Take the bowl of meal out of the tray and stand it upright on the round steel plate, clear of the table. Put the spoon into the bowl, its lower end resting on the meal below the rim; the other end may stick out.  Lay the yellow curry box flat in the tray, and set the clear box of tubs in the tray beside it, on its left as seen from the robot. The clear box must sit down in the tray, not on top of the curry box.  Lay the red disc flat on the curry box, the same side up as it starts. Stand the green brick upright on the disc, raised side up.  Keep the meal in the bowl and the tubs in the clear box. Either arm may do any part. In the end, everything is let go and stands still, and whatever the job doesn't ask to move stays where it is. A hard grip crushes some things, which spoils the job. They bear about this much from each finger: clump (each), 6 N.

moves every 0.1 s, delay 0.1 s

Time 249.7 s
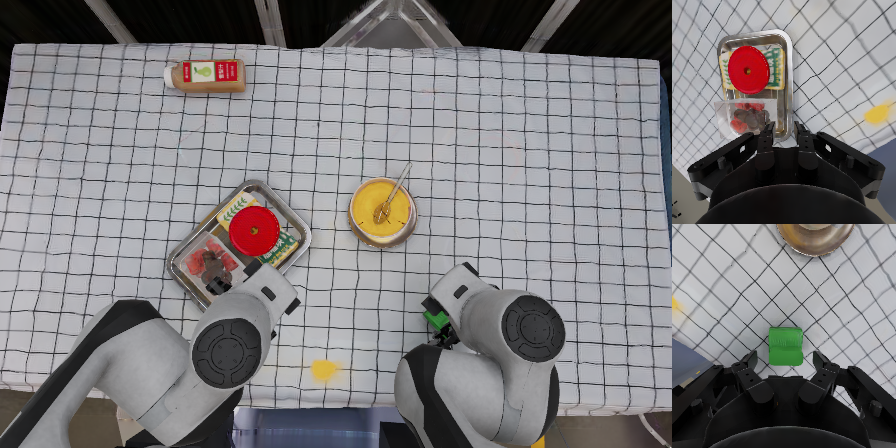C579 R553707243500600500574500567085e542555172 L459700251485598515569522431030e431555173

L498526499
L499525500
L498518502
L497512504
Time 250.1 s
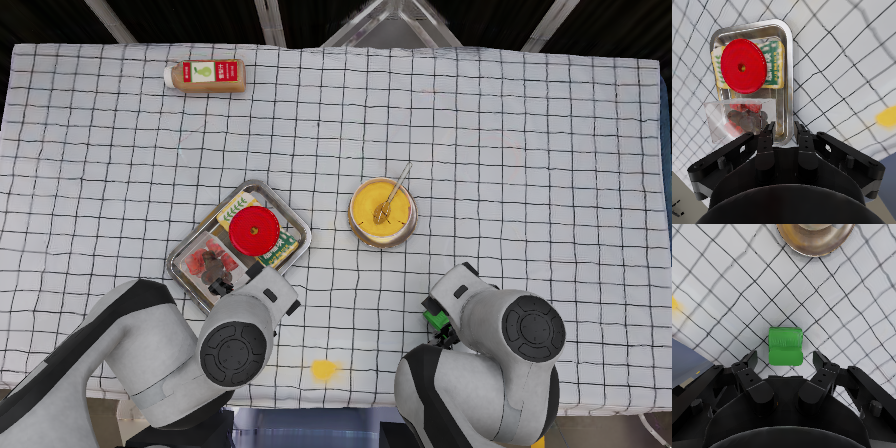C579 R553707243500600500574500567085e542555172 L458706251484597516568522431030e430556181

L495507505
L492504506
L491503505
L489502505
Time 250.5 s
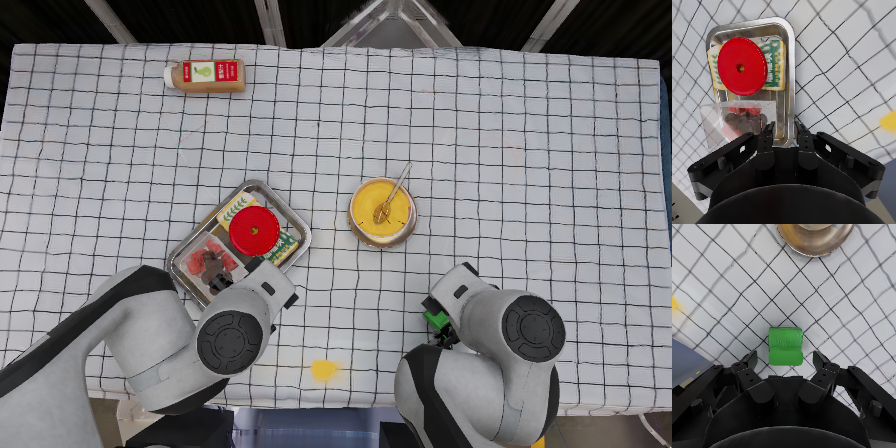C579 R553707243500600500574500567085e542555172 L458707252485598514569521431030e427556186

L488502505
L487503506
L489503505
L491503503
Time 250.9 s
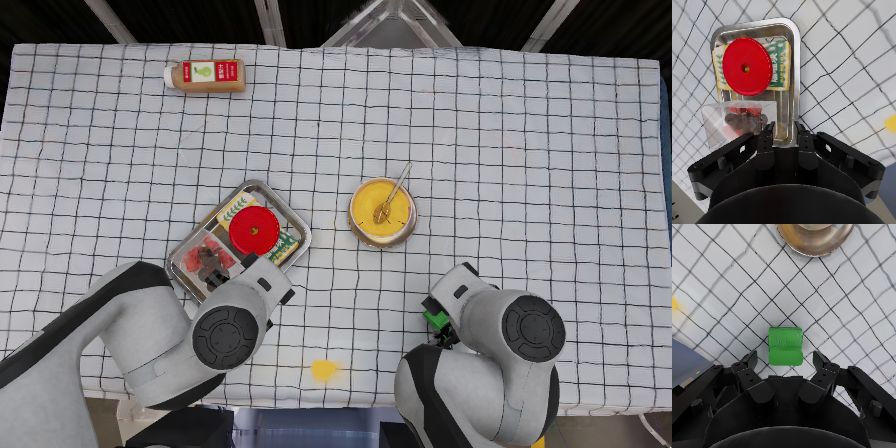C579 R553707243500600500574500567085e542555172 L457707254485598515569521431030e427557187

L493503501
L493503500
L493503499
L493503499
L494503499
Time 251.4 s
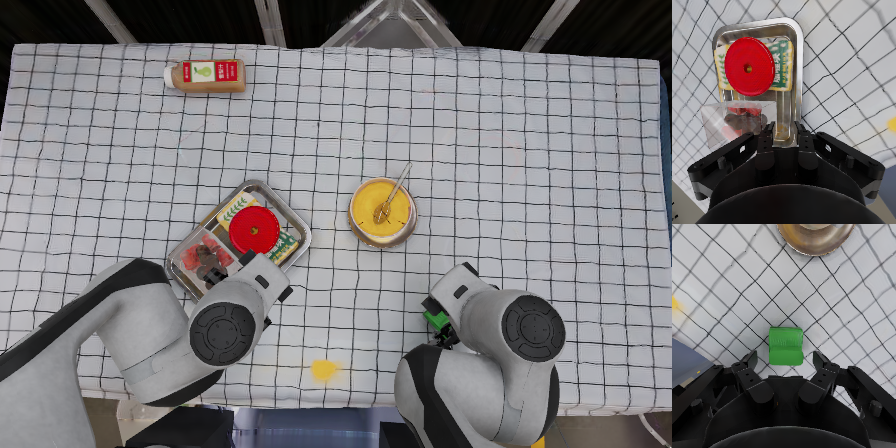C579 R553707243500600500574500567085e542555172 L456707255485598515570521432030e426557188

L495503499
L497502499
L498501499
hold
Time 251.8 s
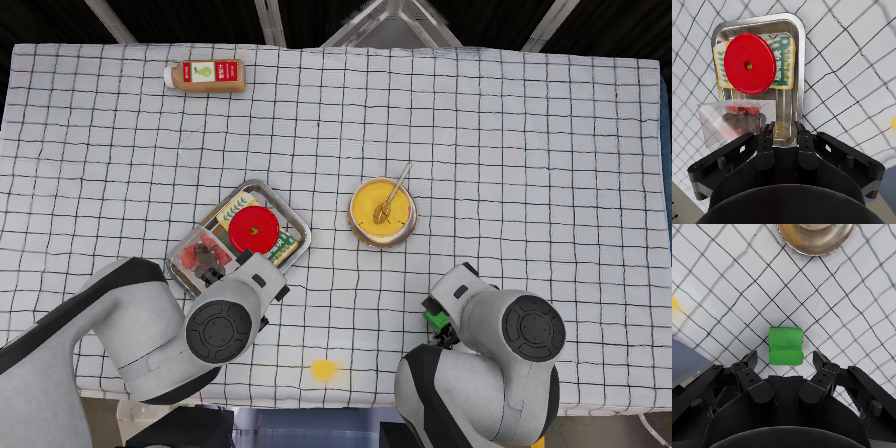C579 R553707243500600500574500567085e542555172 L455708255485598514570520431030e426557189

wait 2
R501508500 L501497497
R501516501 L503494496
R501525501 L504484494
R502533502 L505474493
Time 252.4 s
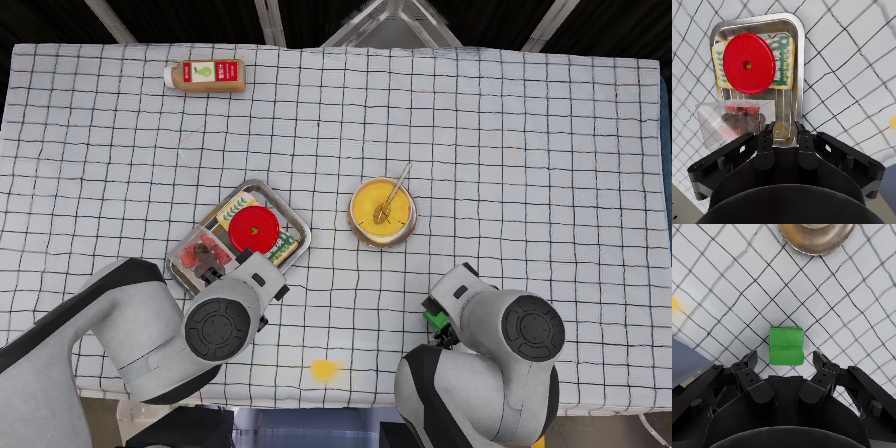C579 R553708242500600500574500567085e543556175 L456708255487598512570518431030e427556186

R502535503 L503463493501500501500
R502534503 L499455494502501501500
R502526504 L496455496501501500500
R503518506 L495458497500501499500
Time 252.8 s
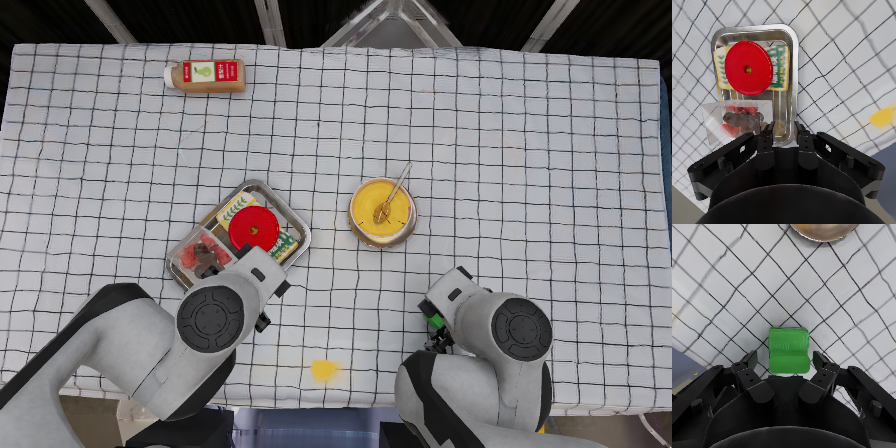C579 R552714241500600499574500567085e545557181 L457701254489599509571514431030e430555178

R503512508501499501460 L496470496
R503508508501499500460 L499481495
R503507506501499500460 L502489494
R502505503500500500460 L504493492
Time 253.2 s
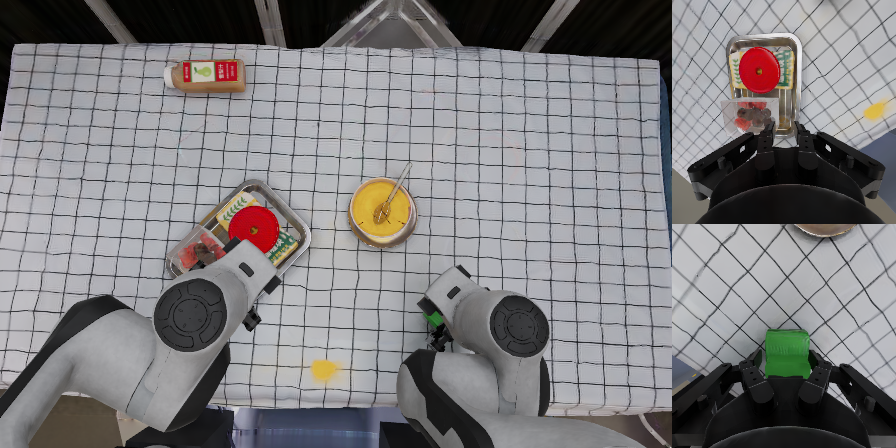C579 R553717243500600500574500567067e547558185 L455694255489599509570514430030e430555168

R501503501500500500460 L504493492
R500501500500500500460 L504493493
R500501500500500501460 L503493494
R500501500500500501460 L500495496
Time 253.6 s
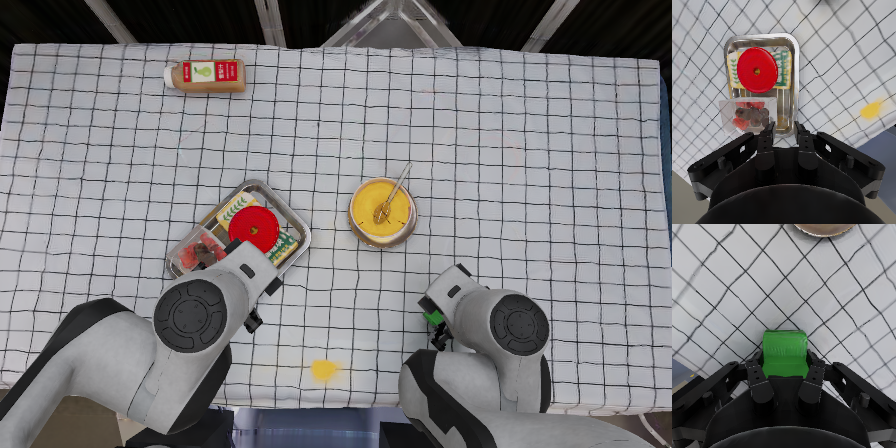C579 R553717243500600500574500567059e548559186 L456693254490599508570513430030e430555167

L499497498
L498499499
hold
hold
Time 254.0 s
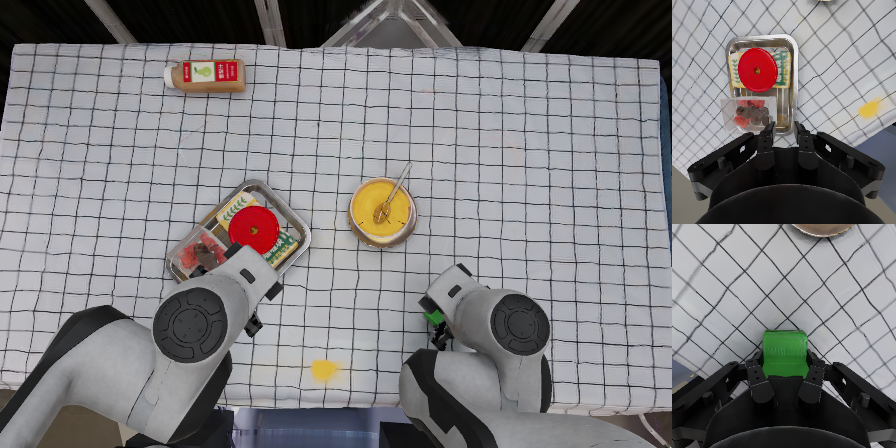C579 R553717243500600500574500567059e548559186 L456692253489599509570514430030e430555164

R499493498 L488500502
R499484498 L477498503499500499500
R492473500500502500490 L456495505498500498500
R484462503500505499490 L440492506498500497500
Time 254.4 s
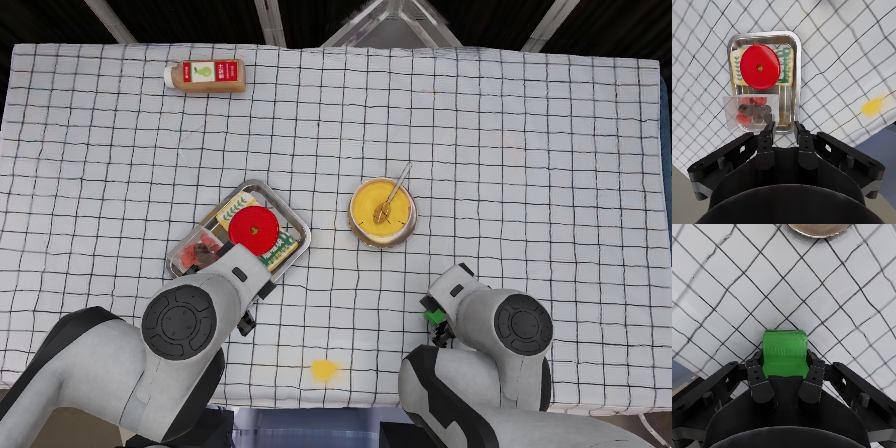C579 R553716244499600500576501565059e547558184 L451691254490599508570512430030e429555163

R467459509499512499490 L428489507498500497500
R452459514499520499490 L422488507498500497500
R439463518499526499490 L420487507498500497500
R433467519499529499490 L420488507497500497500
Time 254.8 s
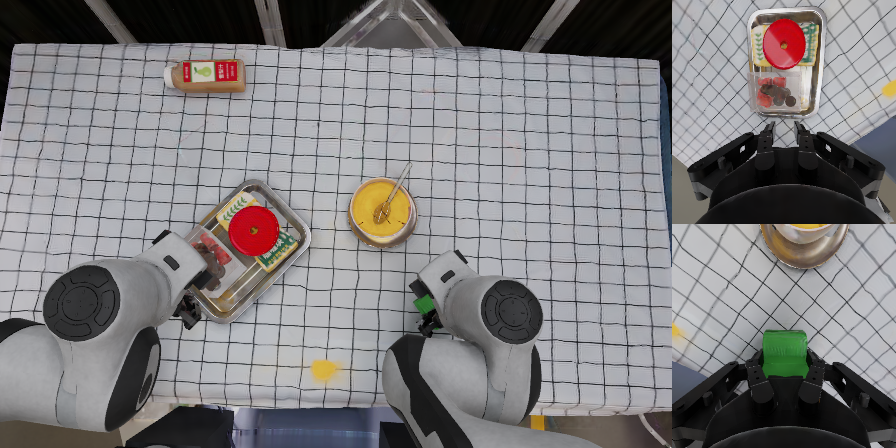C579 R543708250499600501585500553059e542556178 L429688256495600505571507430030e425555160

R433469519499530499490 L420488508497500498500
R435471519498531499490 L419488509497500498500
R437471519498531499490 L422488512497501499500
R438472520498531499490 L424489513496501499500
